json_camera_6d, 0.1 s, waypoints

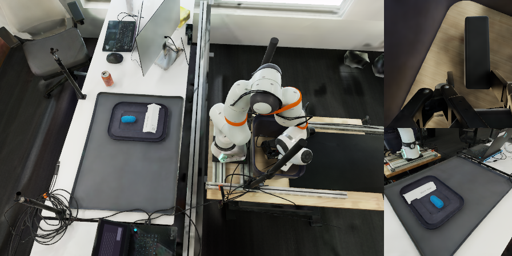R 480 152 1513, -20 3 98, 94 -28 20, 50. Camera 1485, 1 -45 -89
{"arm": {"position": [0.480, 0.152, 1.513], "rotation": [-0.282, -0.959, -0.024, 0.938, -0.281, 0.202], "gripper": 0.050}}

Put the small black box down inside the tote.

{"arm": {"position": [0.491, 0.103, 1.460], "rotation": [-0.277, -0.960, -0.050, 0.947, -0.281, 0.157], "gripper": 0.050}}
